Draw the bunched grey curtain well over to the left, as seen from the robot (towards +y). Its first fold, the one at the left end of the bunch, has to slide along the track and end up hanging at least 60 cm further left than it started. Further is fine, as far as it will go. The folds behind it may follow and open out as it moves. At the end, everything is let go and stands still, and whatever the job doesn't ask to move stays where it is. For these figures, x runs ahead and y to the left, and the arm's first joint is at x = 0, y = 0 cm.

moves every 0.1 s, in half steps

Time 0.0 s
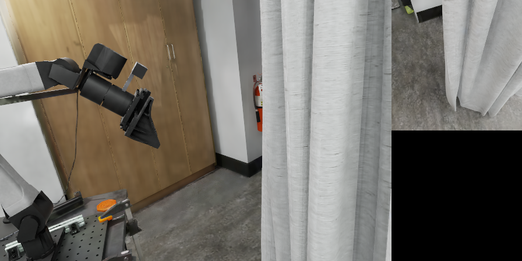C518 R471553403574566516522500402074

R530496490503500490460
R556492480505498480460
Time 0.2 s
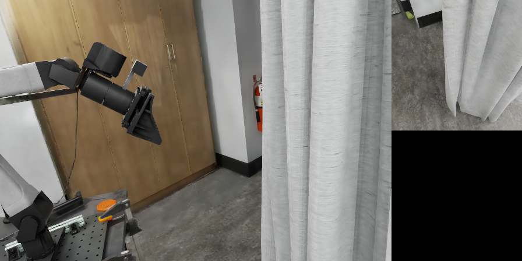C518 R474550403578560517521500402048

R572498474506496478460
R545524480501496494463
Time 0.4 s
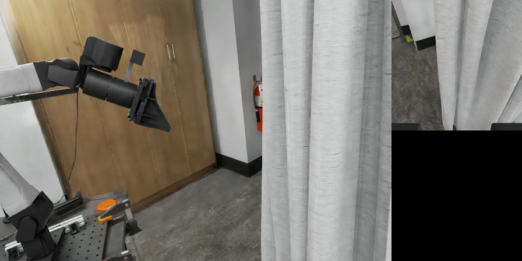C518 R481545400585550517520499402008

R545544483501492498484
R557544483503492495500
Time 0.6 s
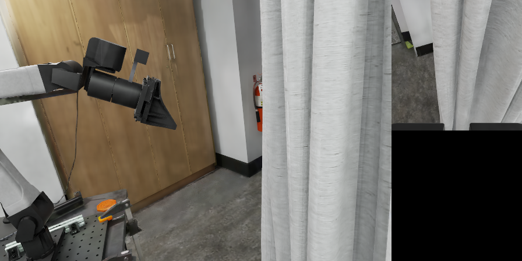C518 R486544398587545518521499402000

R571542475506494490500
R546552486504494500500
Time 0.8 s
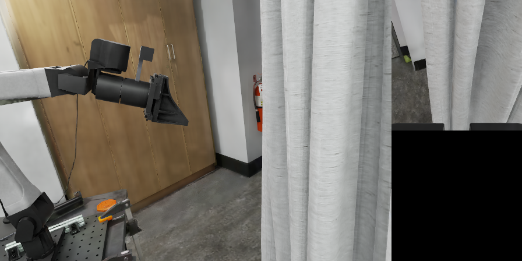C518 R493542396590538519521499402000

R543556486504492500500
R554546484506492494500
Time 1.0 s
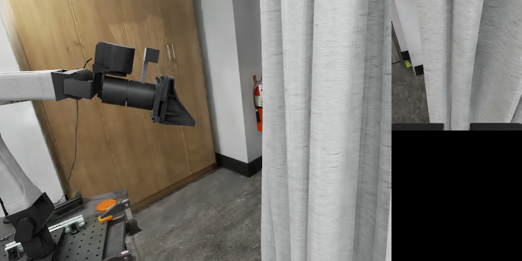C518 R497542395592533520522499402000

R568544476506492490500
R547556484505494499500
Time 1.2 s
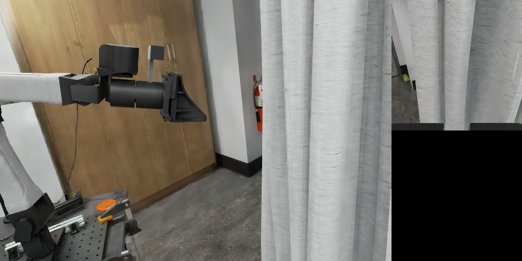C518 R504540392594525521522498402000

R548560487504492500500
R557552483508492495500
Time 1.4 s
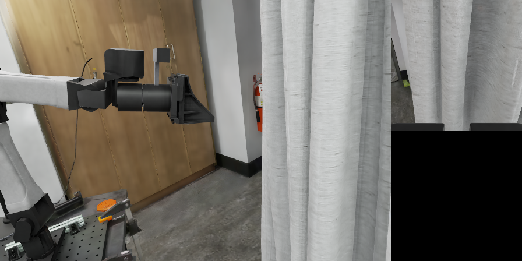C518 R508540391595520522523498403000

R567548478508494491500
R551552482508494498500
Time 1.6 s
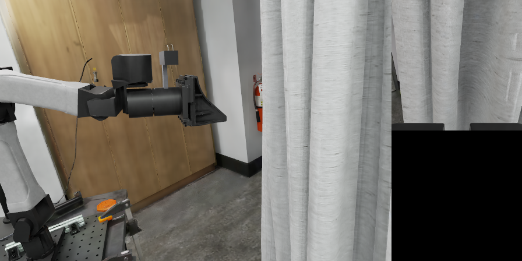C518 R514541388596514523523497403000

R542546488509494501500
R540534492508494498500
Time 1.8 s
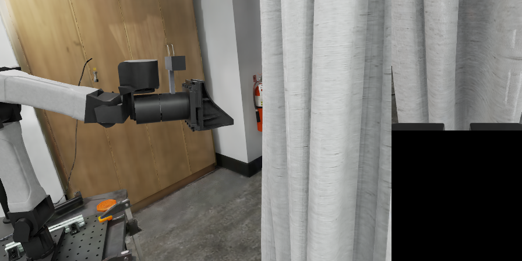C518 R517543387596512524524498403000

R539526489509496496500
R537522490508496498500
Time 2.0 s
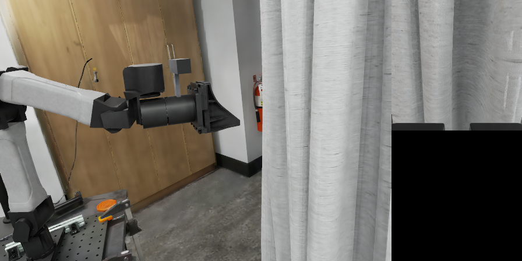C518 R520543386597509525525498403000

R531518491508496498500
R527516493505496499500
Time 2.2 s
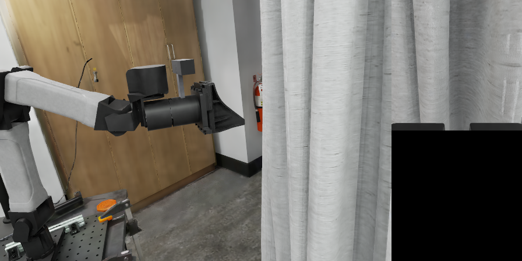C518 R523543386597506525525498403000

R523520493507496500500
R523522493506498501500
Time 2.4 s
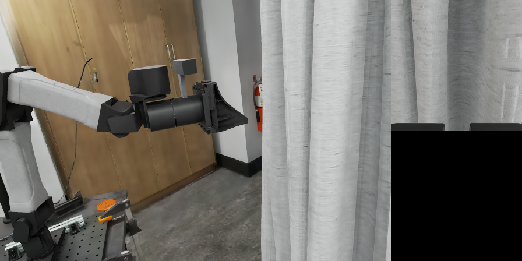C518 R524542385597504526526498403000

R523524493506498501500
R523522493
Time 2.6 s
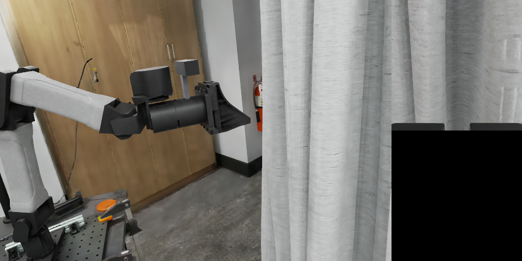C518 R526542385597502526526498403000

R518522494
R513522494
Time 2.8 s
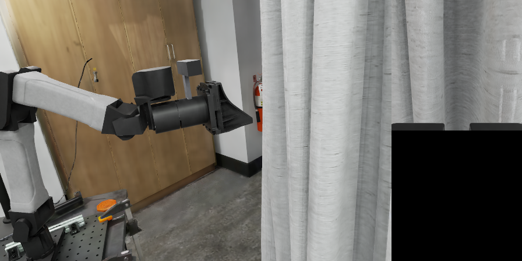C518 R526542385597502526526499403000

R509522496
R509522496
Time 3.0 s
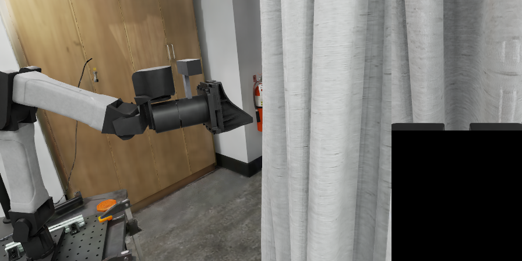C518 R526542385597502526526499403000

R509524496
R508524495
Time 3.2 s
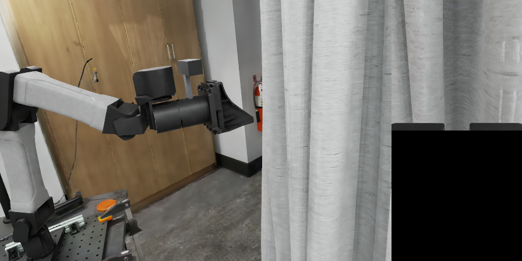C518 R527543384597502526526499403000

R505524496
R503514499
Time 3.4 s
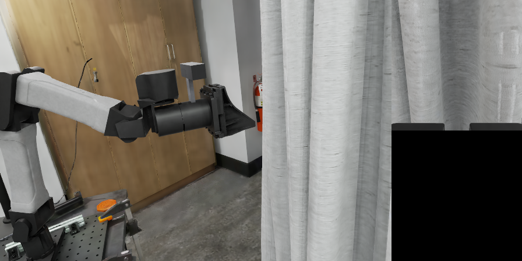C518 R527544384596503526526500403000

R500506500
hold
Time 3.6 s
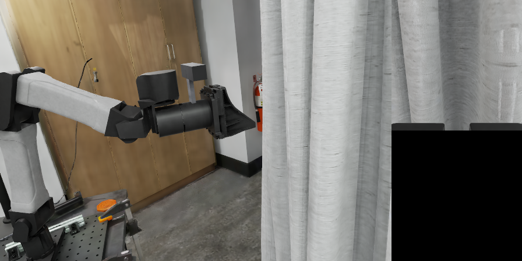C518 R527545384596504526526501404000

hold
R528502508
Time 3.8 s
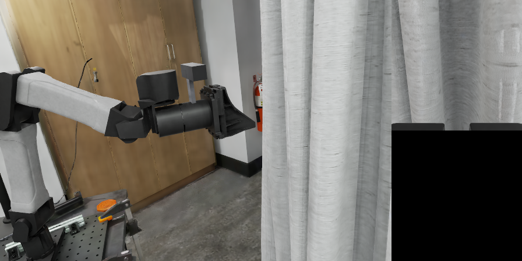C518 R528545384596503527527501404000

R559502515
R556504515
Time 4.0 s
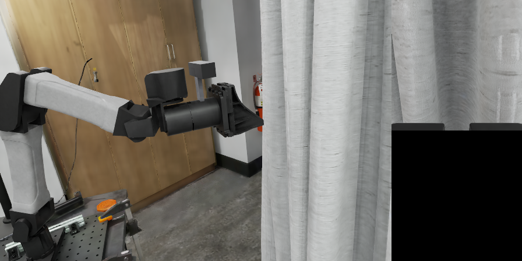C518 R533544384596503527527501404000

R560506520
R568502527
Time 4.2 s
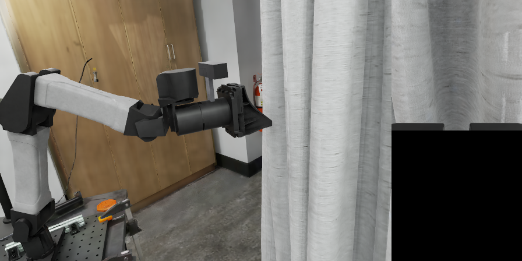C518 R538545385596504528527501404000

R577496528
R566500526
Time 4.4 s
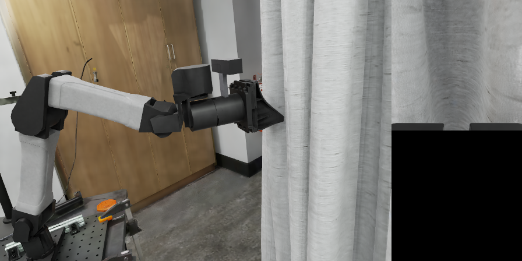C518 R545545387596503528528501404000

R555504524
R540502527
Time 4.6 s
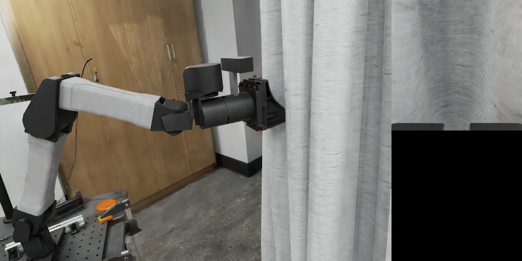C518 R549545388596503528528501404000

R530502532
R511502539
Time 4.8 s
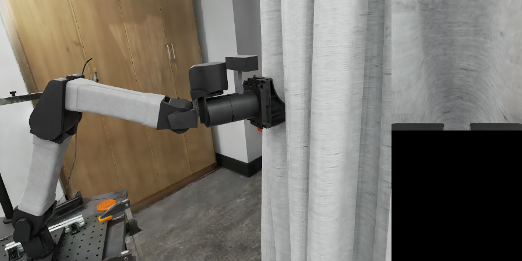C518 R551545391596503528528501404000

R499502544
R484506549500504500500
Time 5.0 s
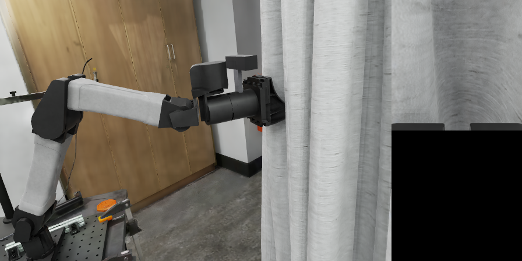C518 R551545392596503527527500404000

R470506554
R451506578
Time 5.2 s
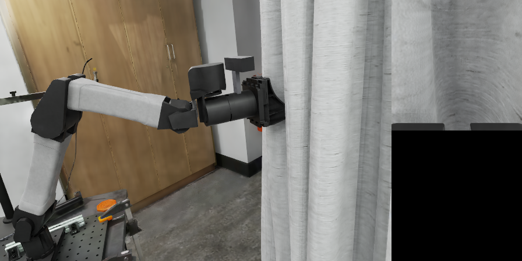C518 R551545392597501524524500403000

R435506599500494504500
R429500614501490503500
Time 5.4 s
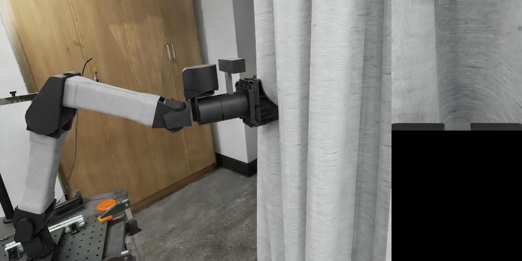C518 R547546397598503522522500402000

R440498599501488503500
R440498599499488502500
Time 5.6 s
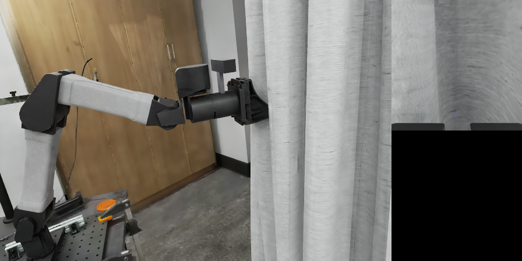C518 R543546402597503522522500403000

R436498606500488500500
R426498619500486500500
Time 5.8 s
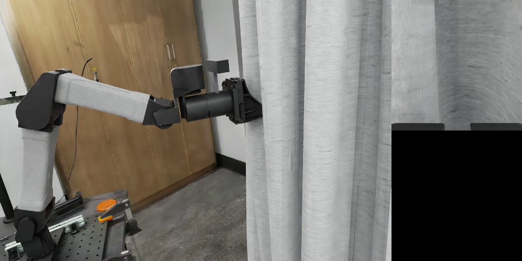C518 R540546407598503522522500402000

R436498606499486502500
R437498604499484502500
